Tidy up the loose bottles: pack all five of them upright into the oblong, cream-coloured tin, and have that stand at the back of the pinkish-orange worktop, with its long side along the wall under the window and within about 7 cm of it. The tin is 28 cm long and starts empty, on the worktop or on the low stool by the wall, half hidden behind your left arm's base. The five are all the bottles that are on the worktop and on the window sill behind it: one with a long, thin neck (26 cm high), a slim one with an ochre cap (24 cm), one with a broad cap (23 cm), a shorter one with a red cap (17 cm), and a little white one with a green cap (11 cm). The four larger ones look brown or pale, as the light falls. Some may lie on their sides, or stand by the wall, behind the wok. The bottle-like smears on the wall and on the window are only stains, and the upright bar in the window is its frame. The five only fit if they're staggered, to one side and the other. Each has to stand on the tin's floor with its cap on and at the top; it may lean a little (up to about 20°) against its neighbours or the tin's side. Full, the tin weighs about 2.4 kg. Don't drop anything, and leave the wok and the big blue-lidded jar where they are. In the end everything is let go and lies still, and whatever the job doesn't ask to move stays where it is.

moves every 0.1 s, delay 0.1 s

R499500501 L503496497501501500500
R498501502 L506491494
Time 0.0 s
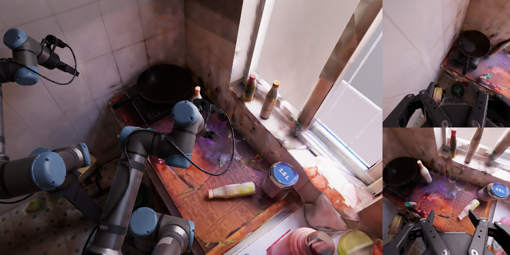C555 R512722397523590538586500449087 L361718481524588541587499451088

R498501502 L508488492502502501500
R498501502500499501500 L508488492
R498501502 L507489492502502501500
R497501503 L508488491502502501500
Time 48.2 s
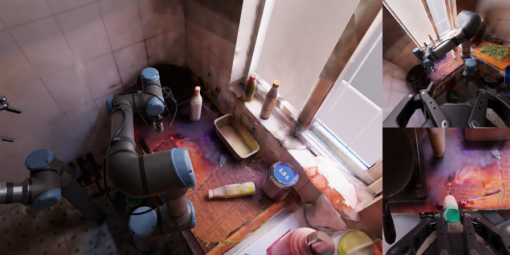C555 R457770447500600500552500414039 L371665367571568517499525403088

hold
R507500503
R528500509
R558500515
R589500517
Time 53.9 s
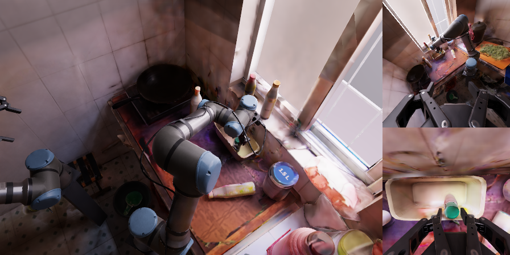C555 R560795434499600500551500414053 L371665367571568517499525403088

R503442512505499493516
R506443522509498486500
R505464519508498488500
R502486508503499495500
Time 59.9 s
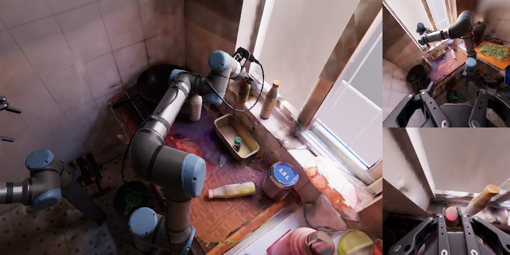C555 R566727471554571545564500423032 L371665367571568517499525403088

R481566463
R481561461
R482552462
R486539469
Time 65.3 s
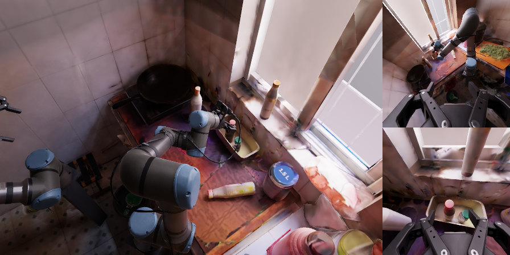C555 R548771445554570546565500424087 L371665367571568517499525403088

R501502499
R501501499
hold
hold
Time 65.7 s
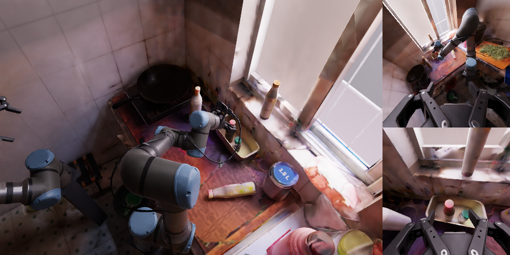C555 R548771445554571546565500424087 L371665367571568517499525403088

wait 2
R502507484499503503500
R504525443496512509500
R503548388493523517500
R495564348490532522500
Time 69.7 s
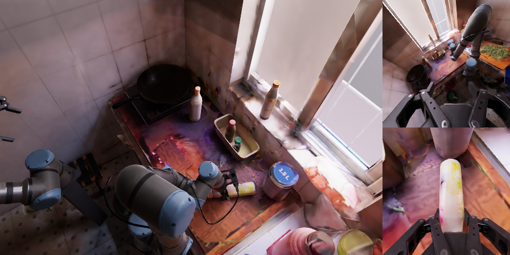C555 R544816371537593506514500401060 L371665367571568517499525403088

R501459500
R506446511505506504490
R511444520510511508490
R509445535513516511490
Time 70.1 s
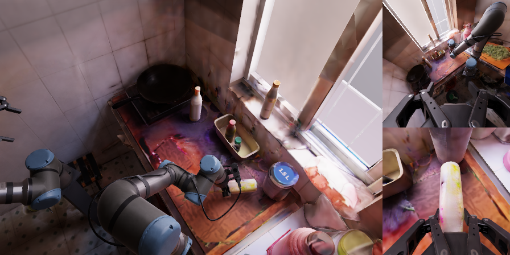C555 R546799375533594508508506400060 L371665367571568517499525403088

R503449541513515510490
R501452547513515510490
R502452547514515510490
R512452543514515511490
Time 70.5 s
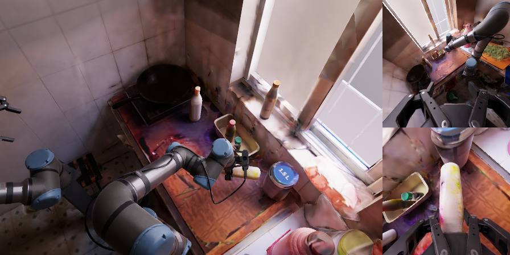C555 R547781391523595519487523404060 L371665367571568517499525403088

R522452539513515511490
R529452536513515511490
R529452536513515511490
R518470522508510507490
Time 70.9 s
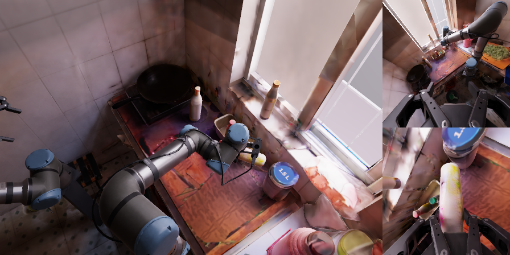C555 R556763405514594532464535413060 L371665367571568517499525403088

R508488509503504502490
hold
hold
hold
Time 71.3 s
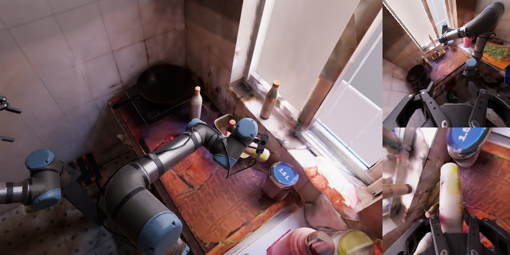C555 R558760407514593534461537416060 L371665367571568517499525403088

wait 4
R500500501
R502500503502503501490
R505501507504507502490
R509503511506511503490
R511505513508513504490
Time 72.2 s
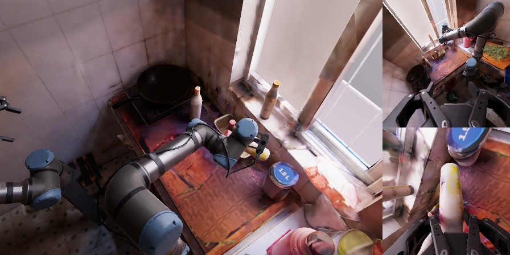C555 R560760410515591538452541422060 L371665367571568517499525403088

R513506515510516505490
R514506517512518506490
R515506519513520507490
R516505519514521508490
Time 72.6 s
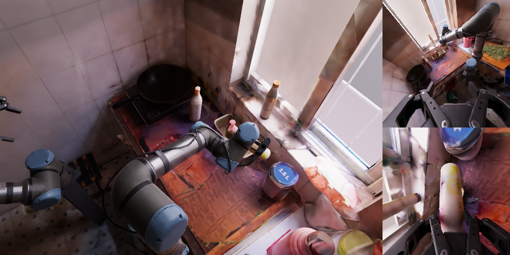C555 R565761416518586547436547439060 L371665367571568517499525403088

R516505519515522510490
R516505518516522511490
R515505517517522512490
R514504515518521513490
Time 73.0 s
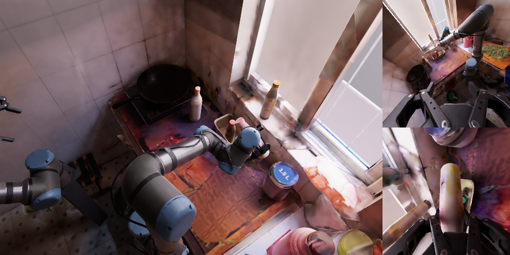C555 R571762423523578558417547470060 L371665367571568517499525403088

R513503514519521513490
R511502512519519514490
R510502510518518514490
R508502508518516515490
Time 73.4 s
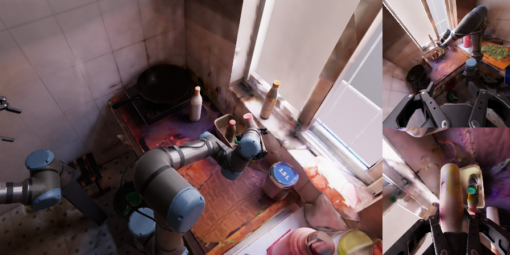C555 R575762428526566570406535502060 L371665367571568517499525403088

R507502506517515514490
R505501504516513514490
R504501503514511512490
R502501502513509511490
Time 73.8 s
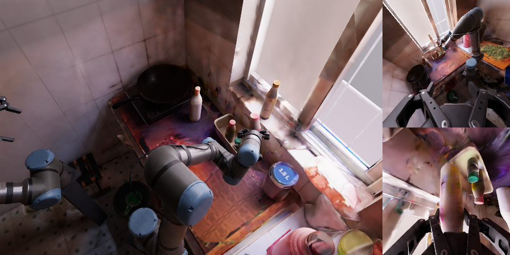C555 R577762430529555578404516524060 L371665367571568517499525403088

R502501501511508510490
R501501500509506509490
R501501499506504507490
R500502499504502504490
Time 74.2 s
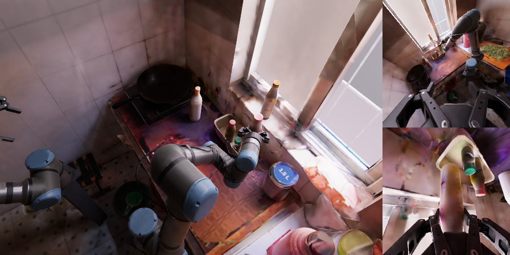C555 R577762431530549582406502533060 L371665367571568517499525403088

hold
hold
hold
hold
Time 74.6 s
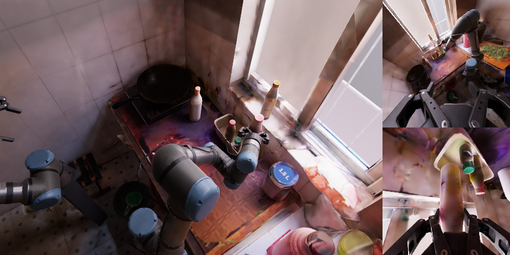C555 R578762431530548583406500534060 L371665367571568517499525403088

hold
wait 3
R499506500
R499512501499500500490
R498516501498500500490
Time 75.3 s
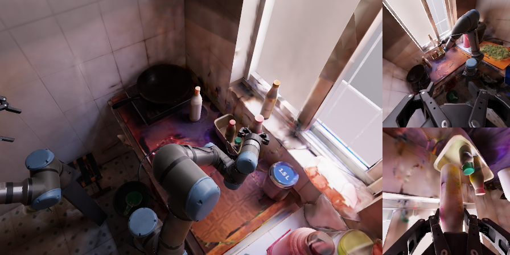C555 R577765430530548582406499534060 L371665367571568517499525403088

R498515502
R498513501498500500490
R499514502
R499514503
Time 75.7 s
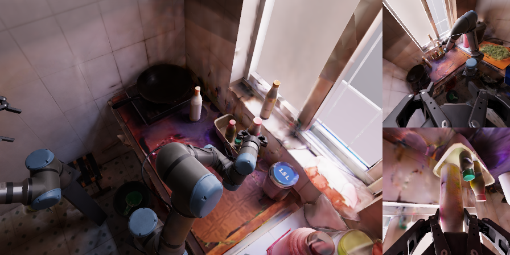C555 R577770431530550581406500534060 L371665367571568517499525403088

R500516504
R500515504
R500516503
R499515503
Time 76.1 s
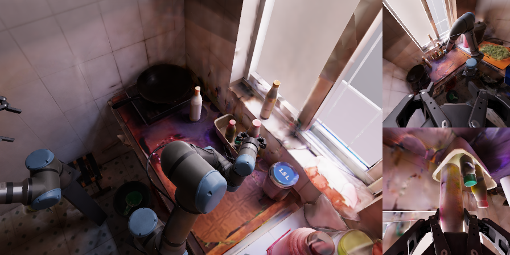C555 R577776432530550581406500534060 L371665367571568517499525403088

R499515503
R499515503
R499516503
R499516503
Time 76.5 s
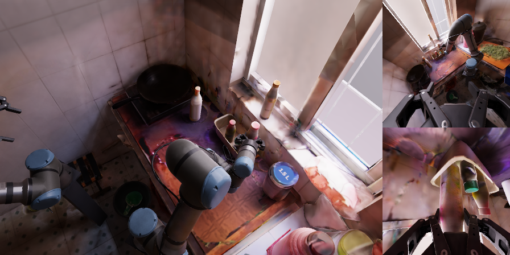C555 R577782432530550581406500534060 L371665367571568517499525403088

R499514503
R499510502
R499507501
R500506500
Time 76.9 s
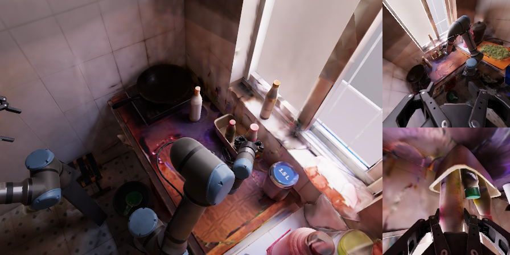C555 R577786433530550581406500534060 L371665367571568517499525403088

R500505501
R500503501500500500514
R500502500500500500513
R500502500500500501513
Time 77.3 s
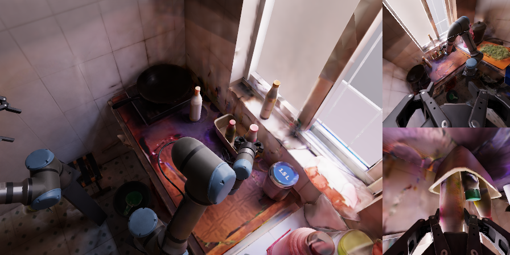C555 R577787433530550581406500534065 L371665367571568517499525403088

R500501500500500500508
hold
hold
hold
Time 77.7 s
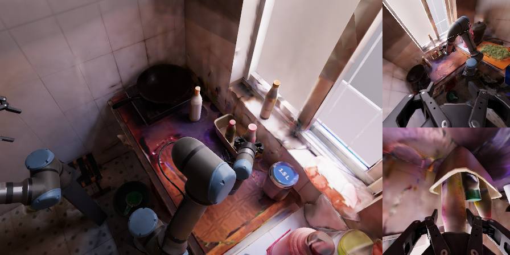C555 R577787433530550581406500534073 L371665367571568517499525403088

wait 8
R498496497
R497492493
R494475484500500500489
R493461476500500500489
R484448479492498502490
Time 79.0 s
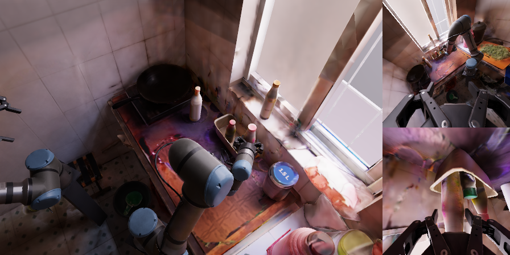C555 R574780428529550581406500534062 L371665367571568517499525403088

R476445485484496504500
R470445506479494505500
R470448522480494505500
R469452534480494505500
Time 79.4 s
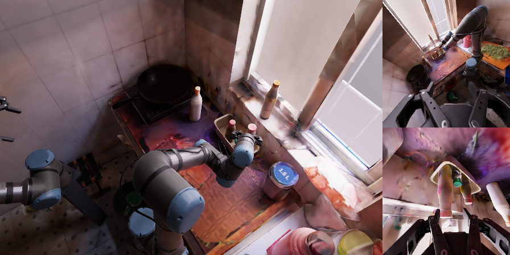C555 R565761429521569569404501528062 L371665367571568517499525403088

R469451533479495505500
R469451533479494505500
R469451533479494505500
R469453532479494505500
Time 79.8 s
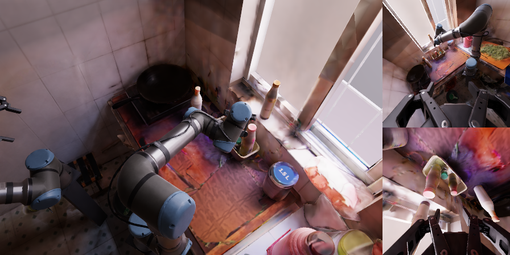C555 R553744441511587549402501520062 L371665367571568517499525403088

R469453533479495505500
R481471520487497503500
R492488508495499502500
hold
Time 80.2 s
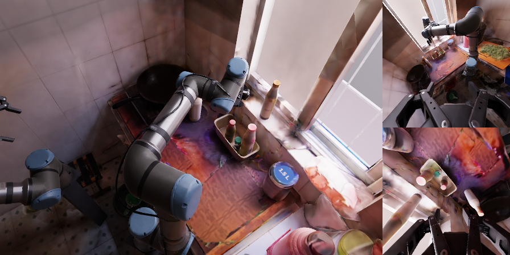C555 R546733449505594532401500515062 L371665367571568517499525403088

hold
hold
hold
R494502510498499501500
R478512537493498503500
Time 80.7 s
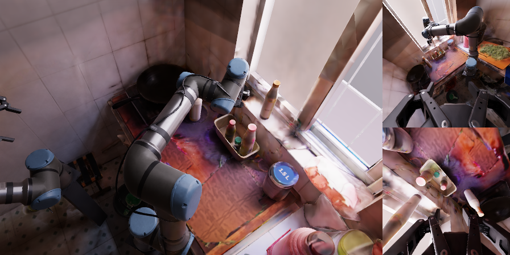C555 R545732450504595532401499515062 L371665367571568517499525403088

R453527569487496505500
R430540588482495506500
R417546588480494505500
R420544573482494503500
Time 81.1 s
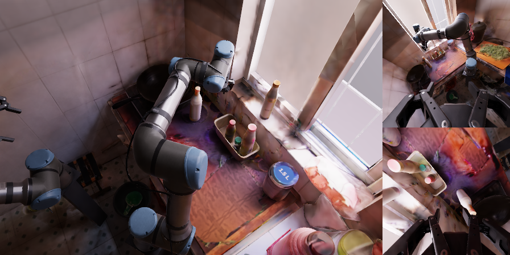C555 R524745478496599513401495510062 L371665367571568517499525403088

R442532546488496501500
R472516520495498500500
R493504504
hold
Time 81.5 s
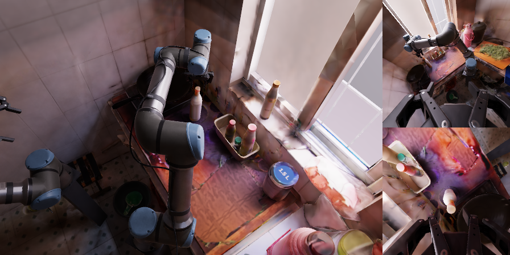C555 R509752490495600502400495507062 L371665367571568517499525403088

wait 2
R499505502
R498511503499500500500
R498516504
R498513503
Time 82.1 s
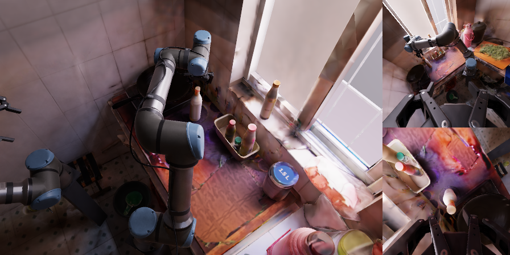C555 R509755491495600501400495507062 L371665367571568517499525403088

R498513502
R498514501
R498518501
R499517501
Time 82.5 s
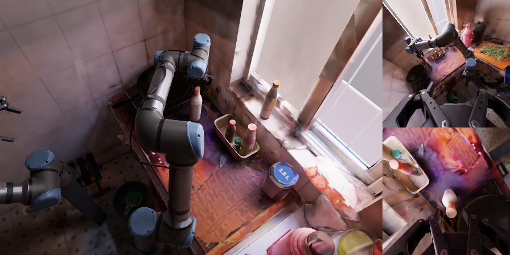C555 R509760491495600502400495507062 L371665367571568517499525403088

R499511500499500501460
R499505500499500501460
R499501500500500500460
R500501500500500500460
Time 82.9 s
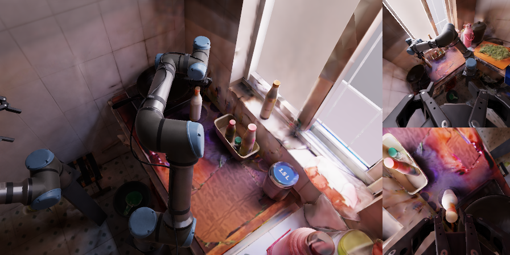C555 R508763491494600501400494507031 L371665367571568517499525403088

R500501500500500500468
R500501500500500500470
R500501500500500500470
R500501500500500500470
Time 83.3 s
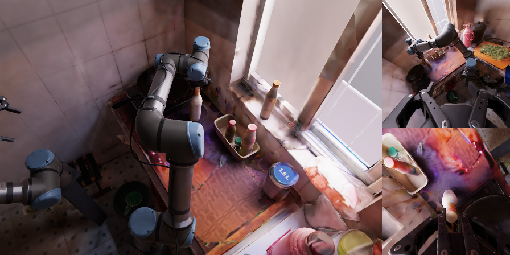C555 R508763491494600501400494507030 L371665367571568517499525403088

hold
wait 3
R500497500
R500493500
R500474500
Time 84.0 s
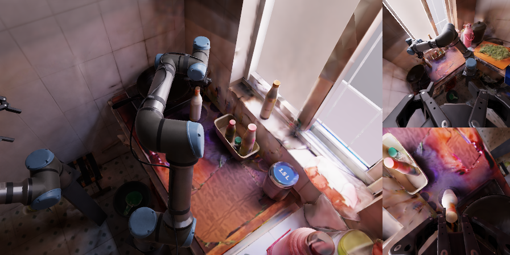C555 R508762491494600501400494507030 L371665367571568517499525403088

R500458501
R510444496501509500490
R520441491501517500490
R533443485501522500490
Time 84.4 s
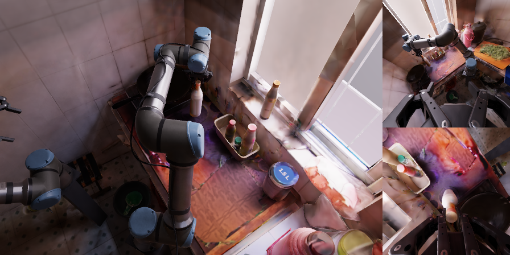C555 R513743489494600501402494520030 L371665367571568517499525403088

R538447483501520500490
R527469488500512500490
R511486495500505500490
hold
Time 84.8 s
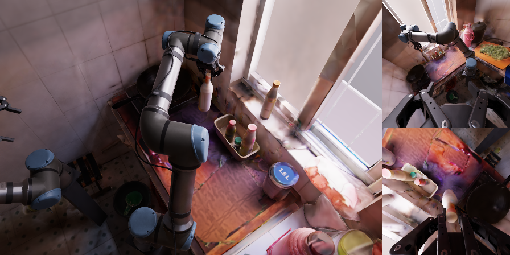C555 R521733485495600502406494534030 L371665367571568517499525403088

R499498501
R500498501
R500498501
R500498500
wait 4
R522502492
R569508472
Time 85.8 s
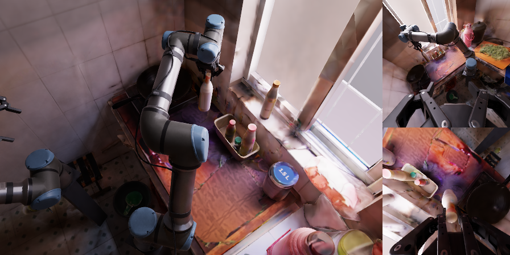C555 R522732485495600502406494534030 L371665367571568517499525403088

R610514449
R601515449
R553509471
R514505492
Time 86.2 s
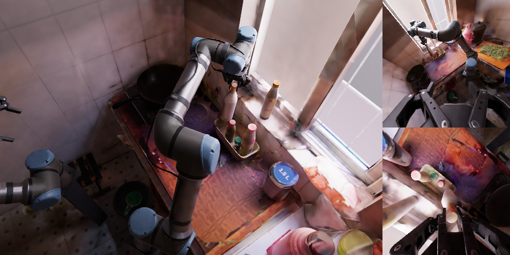C555 R555736468495600503406494534030 L371665367571568517499525403088

R500502500
R500502500
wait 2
R500507499
R500513498
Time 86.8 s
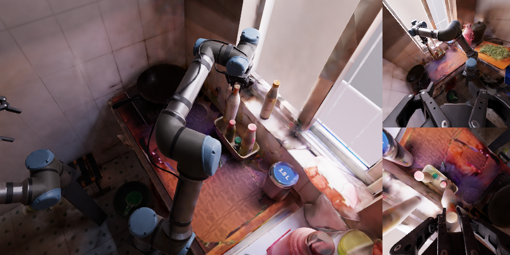C555 R555737469495600503406494534030 L371665367571568517499525403088

R499517497
R499514497
R500513497
R501513498
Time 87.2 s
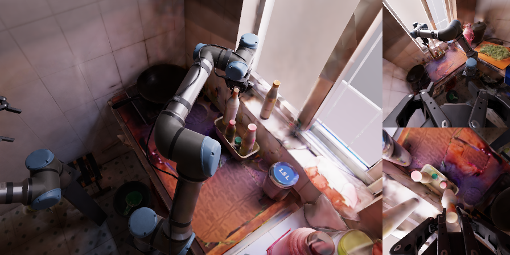C555 R554743468494600502406494534030 L371665367571568517499525403088

R501514498
R501515498
R502515498
R502514498
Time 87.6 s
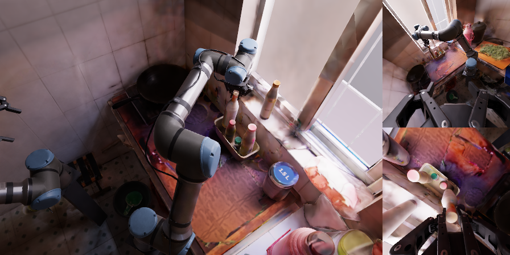C555 R555749467494600502406494534030 L371665367571568517499525403088

R502514498
R502514497
R502514497
R502514496
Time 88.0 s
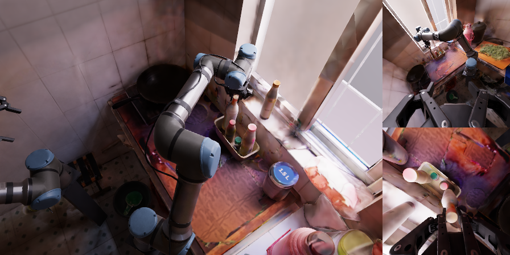C555 R555755467494600502406494534030 L371665367571568517499525403088

R502514496
R503512496
R502509497
R501507498
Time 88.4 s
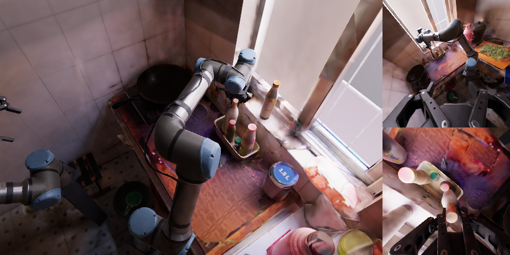C555 R556760466495600502406494534030 L371665367571568517499525403088

R500505499
R501504499
R501502499501500499514
R501501499500500499513
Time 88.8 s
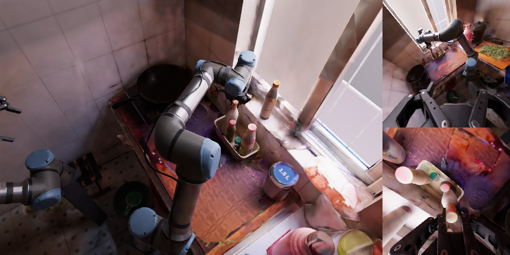C555 R556761466495600503406494534030 L371665367571568517499525403088

R500501499500500500513
R500501500499500500508
R499502500
R500502499
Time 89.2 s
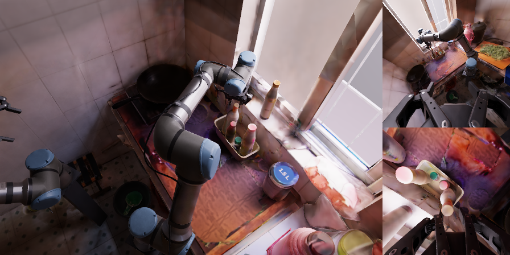C555 R556761465496600503406495534043 L371665367571568517499525403088

hold
hold
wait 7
R501495500
R501491500
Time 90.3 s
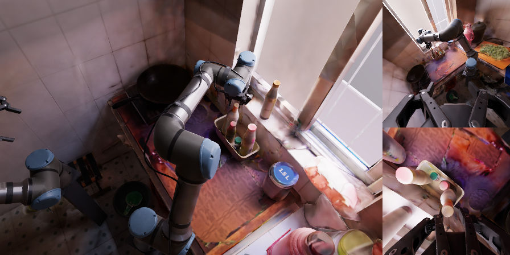C555 R556761465495600502406495534043 L371665367571568517499525403088

R502471500501500500525
R503455499501500500525
R503438499501500500523
R502435499500500500512
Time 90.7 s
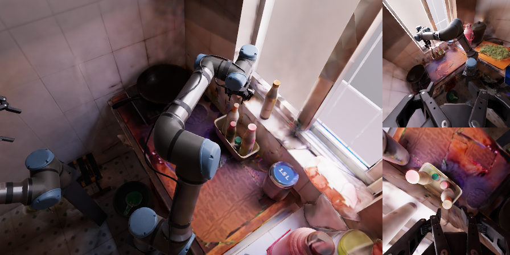C555 R556747465495600503406495534068 L371665367571568517499525403088

R513437498502507497500
R524442496504515494500
R538448493506521492500
R543452492506521492500
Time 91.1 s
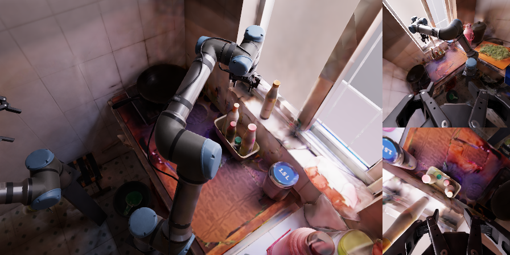C555 R563724464502600507412498547068 L371665367571568517499525403088

R548454491506520492500
R547453491506520492500
R530471494504513495500
R513489497501506498500
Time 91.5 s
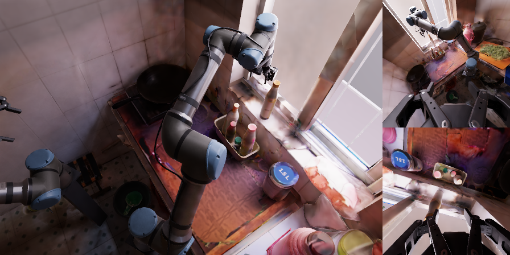C555 R579708461514598513426502567068 L371665367571568517499525403088

R501501499
hold
hold
hold
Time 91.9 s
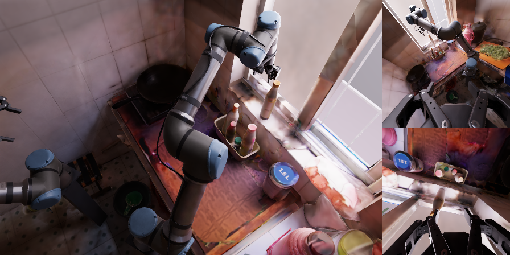C555 R579708461514598512426502567068 L371665367571568517499525403088

R517500498502506498500
R546500492505517493500
R558500488507522491500
R537500491504515494500
R511501497501505499500
